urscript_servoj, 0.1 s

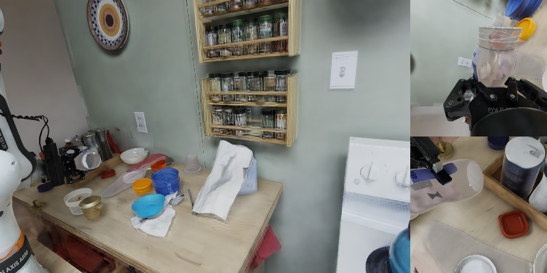R joints 18 8 39 -162 -116 102 61, 396 228 150, 98 -10 -20, -22 -25 -94, 72. Camera -97 -643 516, 80 50 -34, 50 -86 -10
servoj([0.3133, 0.1324, 0.6800, -2.8249, -2.0196, 1.7741, 1.0579])
rq_move(46)

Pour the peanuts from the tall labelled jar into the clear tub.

servoj([0.2994, 0.1613, 0.6438, -2.7909, -2.0732, 1.8040, 0.7931])
rq_move(109)
